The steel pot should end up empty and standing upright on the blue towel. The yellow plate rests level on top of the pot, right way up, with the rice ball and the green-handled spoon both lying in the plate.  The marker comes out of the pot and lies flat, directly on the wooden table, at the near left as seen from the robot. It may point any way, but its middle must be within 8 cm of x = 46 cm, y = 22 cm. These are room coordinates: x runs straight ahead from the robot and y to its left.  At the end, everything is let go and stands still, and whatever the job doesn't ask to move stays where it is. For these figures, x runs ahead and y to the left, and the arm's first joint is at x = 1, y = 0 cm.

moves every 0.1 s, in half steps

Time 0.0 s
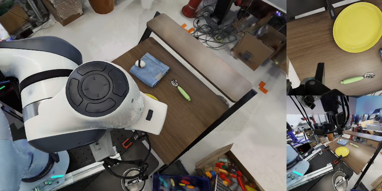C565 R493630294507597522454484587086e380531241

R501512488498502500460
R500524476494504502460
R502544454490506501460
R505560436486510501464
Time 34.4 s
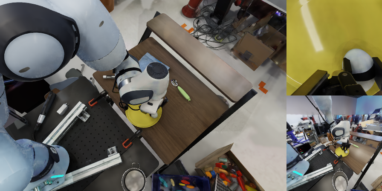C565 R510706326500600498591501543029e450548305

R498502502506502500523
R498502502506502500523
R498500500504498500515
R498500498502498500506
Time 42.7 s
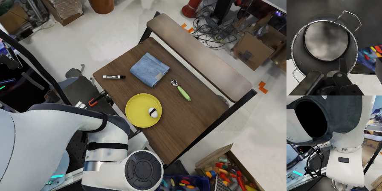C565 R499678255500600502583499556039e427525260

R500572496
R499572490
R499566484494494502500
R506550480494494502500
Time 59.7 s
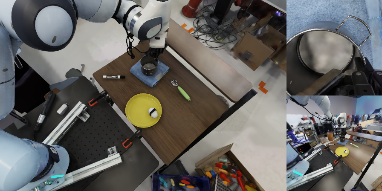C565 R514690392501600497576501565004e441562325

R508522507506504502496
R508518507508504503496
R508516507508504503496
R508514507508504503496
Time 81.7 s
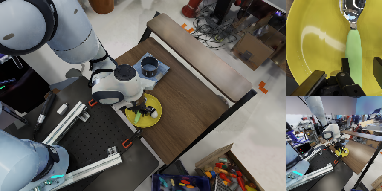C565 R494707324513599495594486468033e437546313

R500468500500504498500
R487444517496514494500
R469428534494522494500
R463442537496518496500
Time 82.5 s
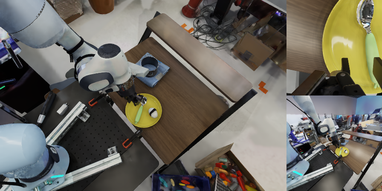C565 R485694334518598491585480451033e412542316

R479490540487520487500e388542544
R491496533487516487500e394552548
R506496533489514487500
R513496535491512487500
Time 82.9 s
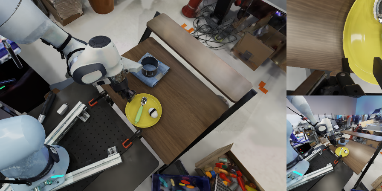C565 R478694338519597486580476445033e400544319

R517496533493512487500
R515494533495510490500e419560536
R516494531497510490500e417560534
R515492533495506490500
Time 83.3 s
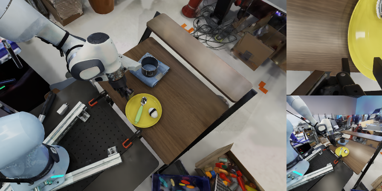C565 R477694340520597483576474440033e392548321

R517492535495502488500
R517492533495502490500
R518492529497504490500e430562525
R520490528499504492500e440556521
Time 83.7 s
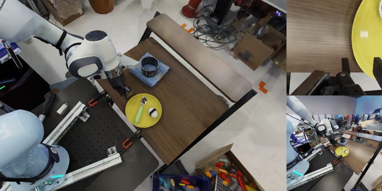C565 R476694341521596481574472439033e386553323

R522490526499500492500
R524490526497496492500
R524492524498496494500
R522490524498496494500
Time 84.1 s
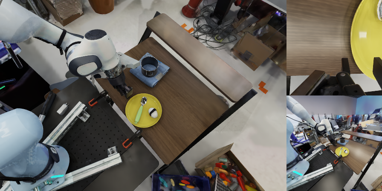C565 R477694342522595480573470439033e382556324

R518492521
R511494513
R506498506
hold
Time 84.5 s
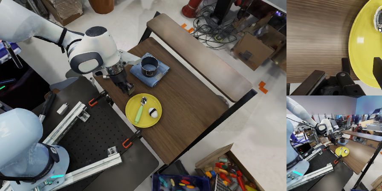C565 R479693345525595480573468440033e380559325

hold
hold
hold
hold
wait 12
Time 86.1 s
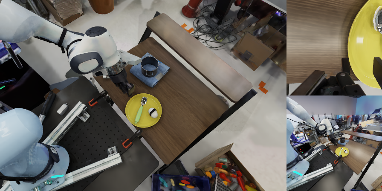C565 R479693345525595480573468440033e379559325

hold
hold
hold
hold
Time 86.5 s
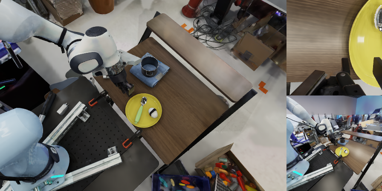C565 R479693345524595480573469440033e380559325

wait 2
R504518500
R506534498
R510558497
R518574499e518562548
R524572502e512568547
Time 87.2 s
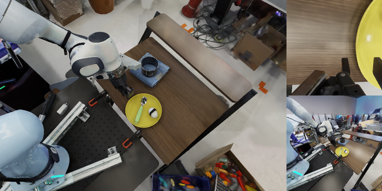C565 R477699343521596481574472438033e383560328

R530566500498496494500
R530554498497496492500
R528546496495496492500
R524536498495496492500e490556527
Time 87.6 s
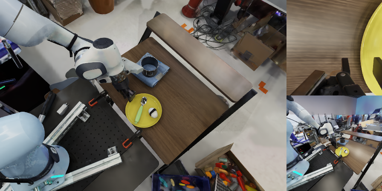C565 R479705343520596482574473438033e386565332

R522530500497496492500e486552523
R518526499497496492500
R516522497495498492500
R514520497494498494466
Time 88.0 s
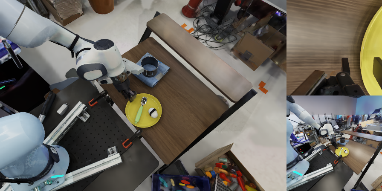C565 R480706343521596482574472439031e385567333

R512520497494498494466
R510518497494498494469
R510516497496498494479
R508512497496498496489
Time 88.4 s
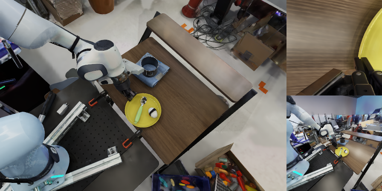C565 R481708343523595481574470439003e385569334

R504508496
R502508496
R502508496
R502508496
R502508496
R502508496
R502508496
R502490496
R502472496
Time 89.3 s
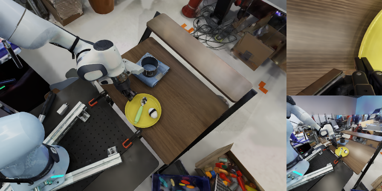C565 R482708343524595481574470440003e383569333

R502426496496500496497
R500382496
R493360491494502498497
R481360486496504500497
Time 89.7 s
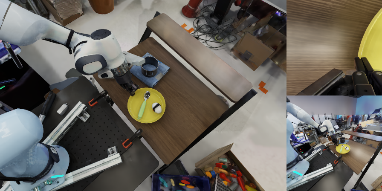C565 R485693346529594480574465442002e377567329

R471390480498506504497e443448435
R470418476498508506497e454462448
R476452472498506506497
R486472473496506504497
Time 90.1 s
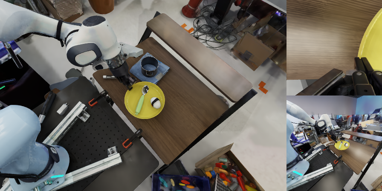C565 R483682346528594481574466442002e369563323

R490486473496506504497
R492488475496506504497
R494488477496506504497
R494488479496504502497
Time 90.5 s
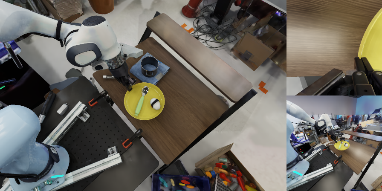C565 R483681344528594480573466441002e369563322

R493490485
R489494491
R488498497
R490500501
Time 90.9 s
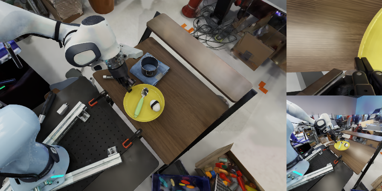C565 R482680342528593478573464441002e368562322

R494500504
R498500504
hold
hold
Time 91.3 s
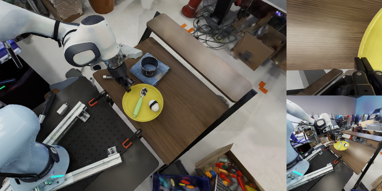C565 R481680343527594479573466441002e369561321

R504500500
R506500500
R506500500
R506500500
R506500500
R506500500
R506500500
R504500502
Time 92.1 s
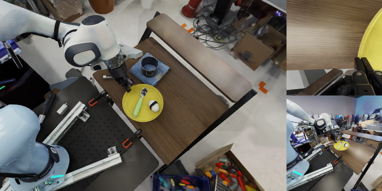C565 R481680342526594478573466440002e369561321

R504500502
hold
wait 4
R501502516500496500497
R502502532500494500497
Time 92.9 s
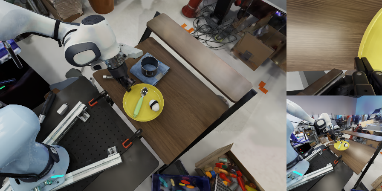C565 R482680344527594479573466441002e369561321

R504502558500488500497
R506502579498484500497e496540524
R510504585498484502497e494548528
R511504589496482502497
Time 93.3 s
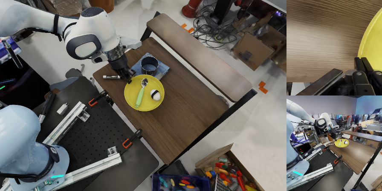C565 R482679355529594483577467446002e370562323

R511508589494482502497
R509510591494482502497
R507512591494482502497
R507512591492480501497e503560536
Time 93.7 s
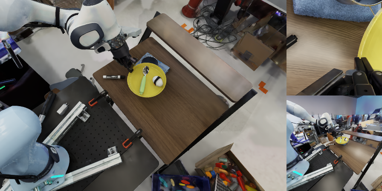C565 R484678370531594486581466453002e371566326

R505512591492480501497e505560537
R505514591492480501497
R505518587492480501497
R502520576492482503497
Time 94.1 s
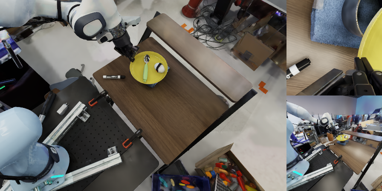C565 R485677384533594490585466460002e373571330

R500520548490488503497
R497526538490490503497
R496530532492490503497
R494532530492490503497
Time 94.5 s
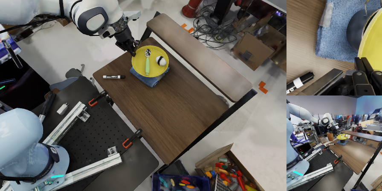C565 R486678392534594491587465465002e376573332

R492530519492492503497e499544518
R491534513492494503497e497546516
R489538507492496505497
R489542507494496506497
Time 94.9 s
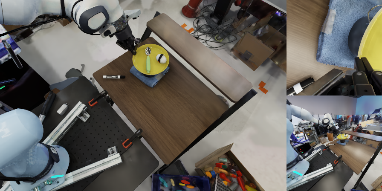C565 R487679394535593491587464467002e376576334

R488540505494498506497
R486542503496498506497
R486542501496498506497
R484542501496500506497
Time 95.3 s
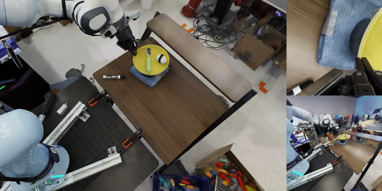C565 R487681395535593490588464468002e377578334

R484540501498500506497
R486536501498500506497
R486532499498500506497e491534507
R486530499498500506497e491534507
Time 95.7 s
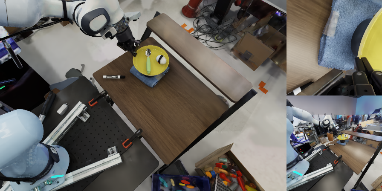C565 R487682395535593490588464468002e377579335

R486528499498500506497
R486526499498498506497
R490520497
R494512498
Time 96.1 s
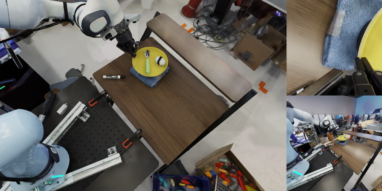C565 R486685395533594489588465469002e376581336

R494506498
R494502500
R494502500
R494502500
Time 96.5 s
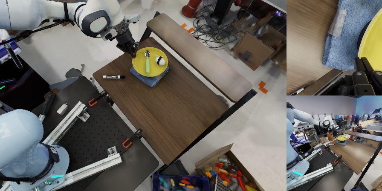C565 R486685395533594489589465469002e376583336

R494502498
R494500498
R494500498
R494500498
R496500498
R496500498
R496500498
R498500498
R498500496
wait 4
R498500498500502502529
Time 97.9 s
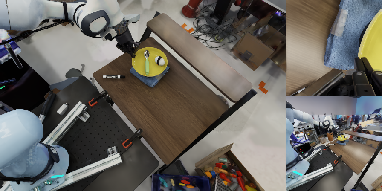C565 R485686395533594489589465469003e376583336

R500500498500502502529
R500498498500500500527
R504496502500500498518
R504494506500500498509
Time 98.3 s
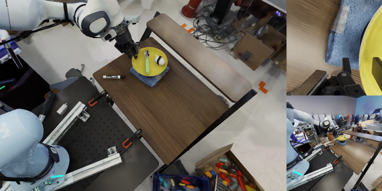C565 R485686394532594488589466469031e376583336

R504494506
R504494506
R504494506
R504494506
R504494506
R504496504
R504498502
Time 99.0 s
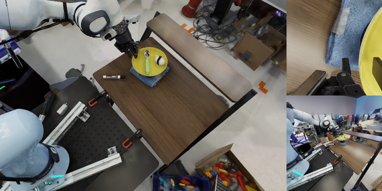C565 R485686395532594489589466469031e376583336

R504498500
R504500498
hold
hold
